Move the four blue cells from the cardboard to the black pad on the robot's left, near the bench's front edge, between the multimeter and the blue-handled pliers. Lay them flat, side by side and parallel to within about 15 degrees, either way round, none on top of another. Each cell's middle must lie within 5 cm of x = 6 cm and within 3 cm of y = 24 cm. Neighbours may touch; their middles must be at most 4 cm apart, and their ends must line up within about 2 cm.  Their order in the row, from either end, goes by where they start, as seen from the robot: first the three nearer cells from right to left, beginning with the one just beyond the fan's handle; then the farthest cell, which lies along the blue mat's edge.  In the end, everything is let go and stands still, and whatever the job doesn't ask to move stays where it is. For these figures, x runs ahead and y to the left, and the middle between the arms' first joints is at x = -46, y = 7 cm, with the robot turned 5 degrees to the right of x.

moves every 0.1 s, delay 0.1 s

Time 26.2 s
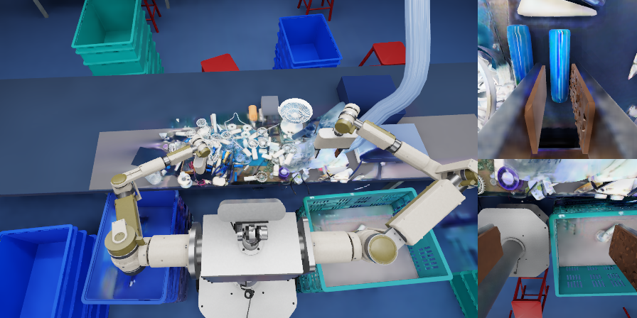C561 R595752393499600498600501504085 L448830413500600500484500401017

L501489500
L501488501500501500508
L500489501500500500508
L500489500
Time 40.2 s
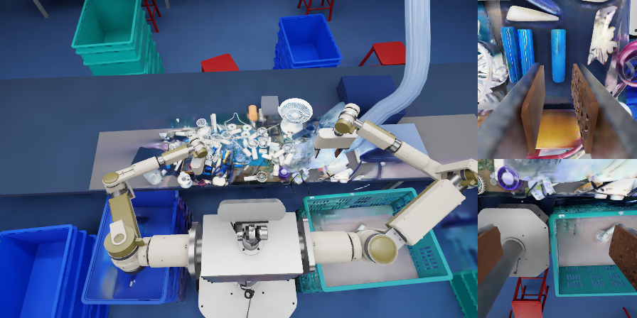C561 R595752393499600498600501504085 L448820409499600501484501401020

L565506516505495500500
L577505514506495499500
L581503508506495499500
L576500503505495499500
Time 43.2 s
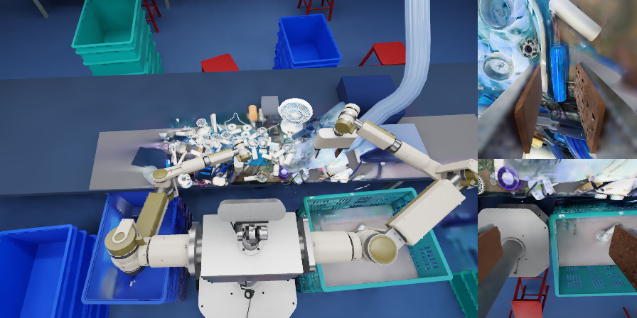C561 R595752393499600498600501504085 L497826419499599514499514401024

hold
L500504501500498500495
L501508501500497499495
L501509500500497500500
L500508500
L501507501
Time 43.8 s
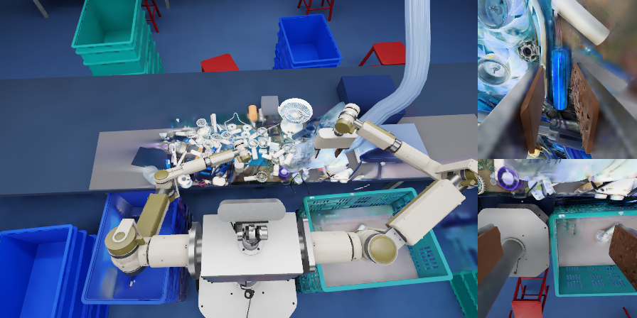C561 R595752393499600498600501504085 L497829419499599514502514401020

L500506501
L500504500500499500489
L500501500500499500489
hold
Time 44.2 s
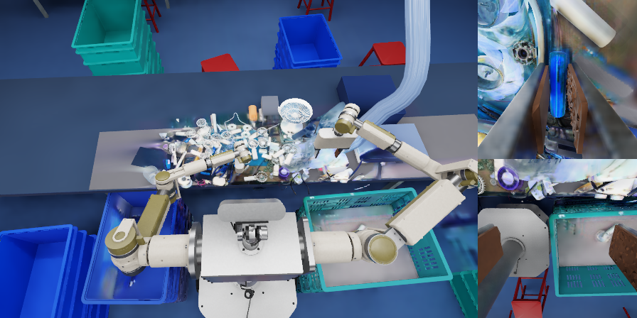C561 R595752393499600498600501504085 L497831420499599514502514401012

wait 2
L500495500
L500490500
L500487500
L500486500
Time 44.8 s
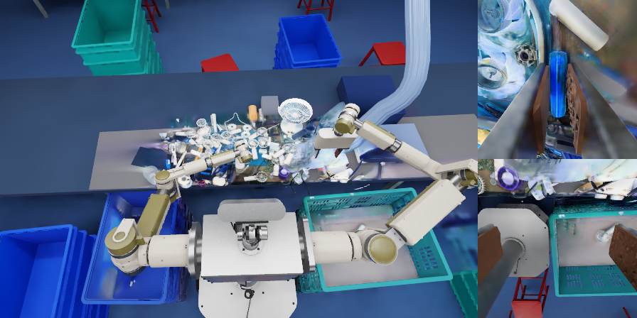C561 R595752393499600498600501504085 L498829419499599514502514401012

L500486500
L500486501
L500487501
L500488501
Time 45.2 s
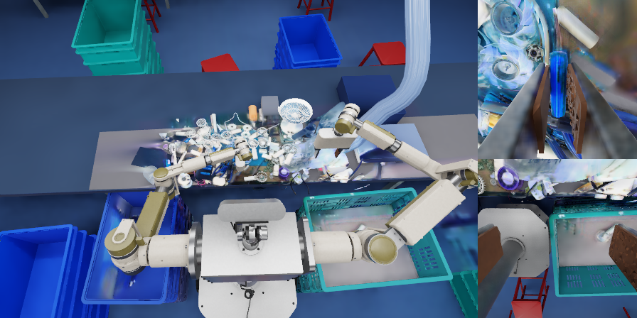C561 R595752393499600498600501504085 L498823419499599514502514401012

L500493501
L499498500
hold
hold
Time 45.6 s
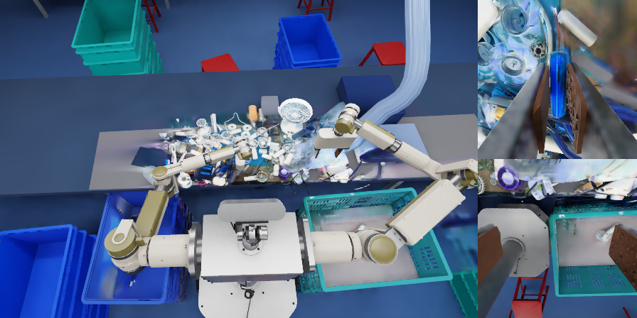C561 R595752393499600498600501504085 L498820419499599515502515401012

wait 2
L492501500499501500500
L473502498498503500500
L448504495496505501500
L428505489495506501500
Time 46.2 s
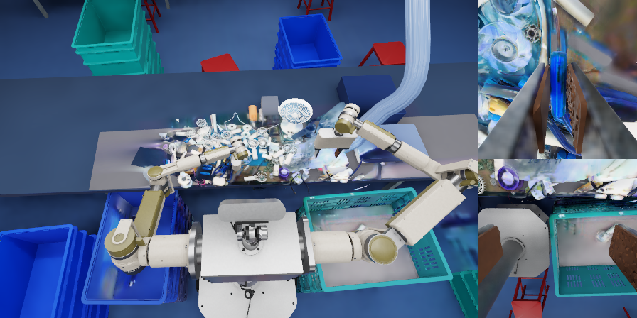C561 R595752393499600498600501504085 L491821418500599512499512401012

L419503482494507501500
L418500475494508501500
L426498472495507500500
L441497473496505500500
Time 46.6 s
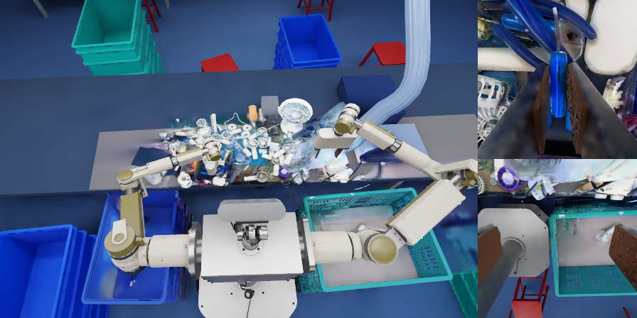C561 R595752393499600498600501504085 L460821408500600504487504401012

L463497482497502500500
L486499493
L497500499
hold
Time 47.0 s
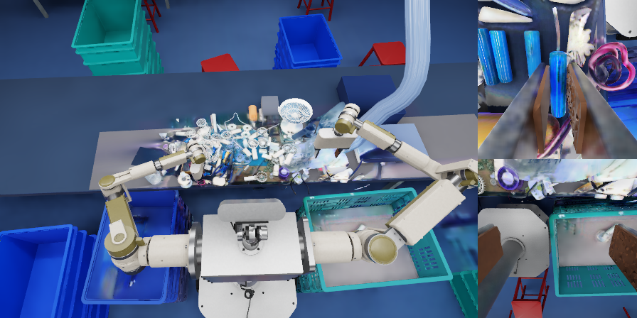C561 R595752393499600498600501504085 L446821401500600500484500401012

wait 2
L500504500
L500509500
L500511499
L500512499
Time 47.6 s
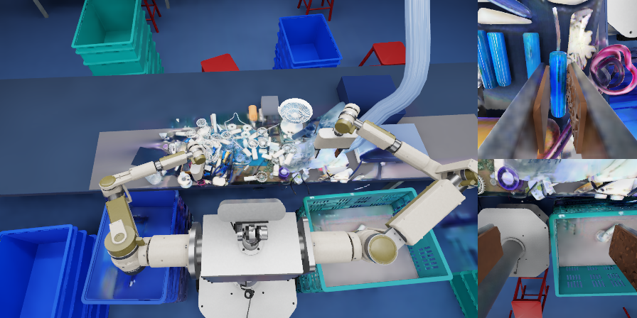C561 R595752393499600498600501504085 L446823401500600500484500401012

L500512499
L500512499
L500510499
L500508500
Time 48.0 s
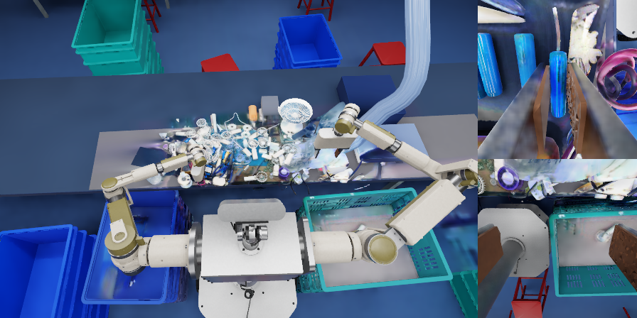C561 R595752393499600498600501504085 L446827401500600500484500401012

L500507500
L500507500
L500504500500501500505
L500501500500500500505
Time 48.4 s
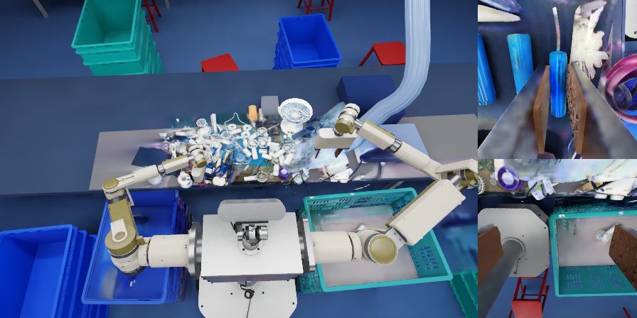C561 R595752393499600498600501504085 L446830401500600500484500401013

hold
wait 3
L500497500
L500494500
L500490500
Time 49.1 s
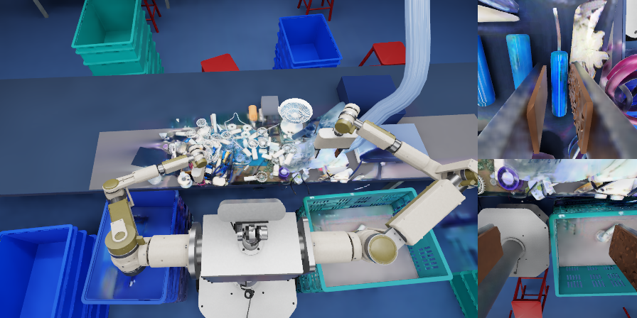C561 R595752393499600498600501504085 L446830401500600500484500401016

L500487500
L500487500
L500487501
L499487502500500500540
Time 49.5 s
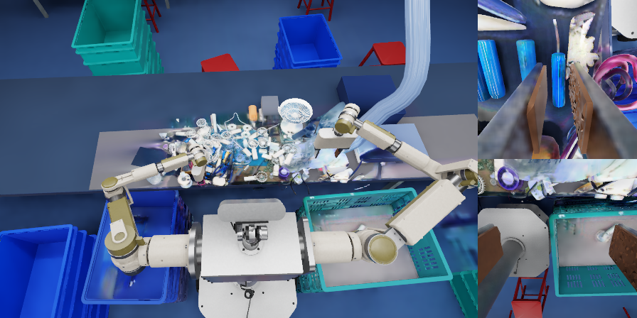C561 R595752393499600498600501504085 L447825401500600500483500401016

L499487503500500500540
L498487504500500500540
L498488505500500500527
L497488506500500500512
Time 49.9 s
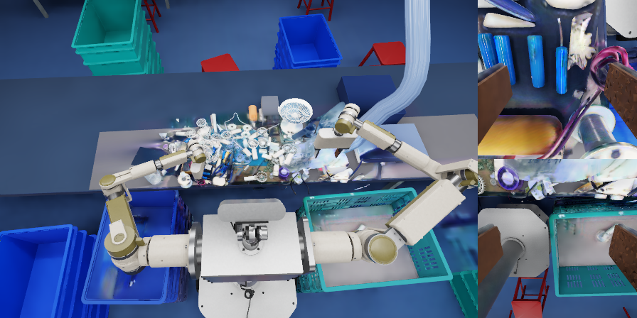C561 R595752393499600498600501504085 L447820402500600500483500401076

L497488506
L497489507
L497489508
L497489508
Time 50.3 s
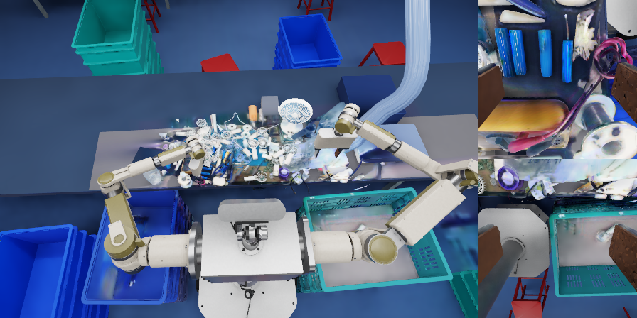C561 R595752393499600498600501504085 L446815404500600500483500401083

L498489507
L497490506
L497491506
L499495504
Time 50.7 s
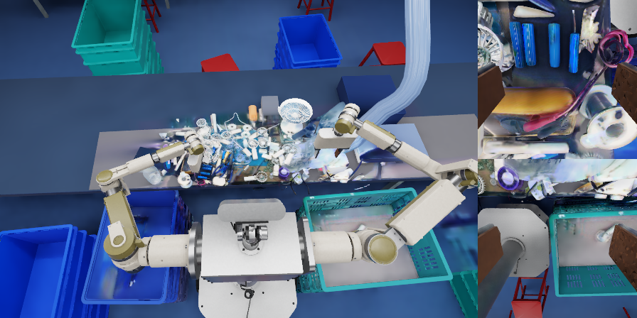C561 R595752393499600498600501504085 L444811407500600500483500401083

L500498502
hold
hold
hold
